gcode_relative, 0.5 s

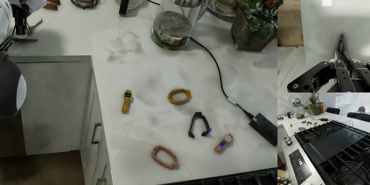R 556 511 19, -3 -1 -100, 63 78 -3, 9. Camera 75 -217 869, 56 28 -78, 64 -74 20

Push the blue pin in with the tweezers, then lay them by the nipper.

G91 G1 X0.2 Y-0.1 Z0.1 A-0.1 B0.1 C0.3 S2.3
